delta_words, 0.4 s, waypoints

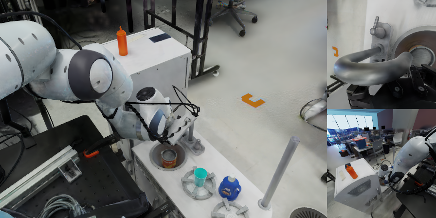R 62 876 767, 35 91 20, -64 39 -66, 45. Camera 924, 0 67 74, 100 0 0

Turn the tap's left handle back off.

R right 1 up 6 away 8 tipaway 1 open 1
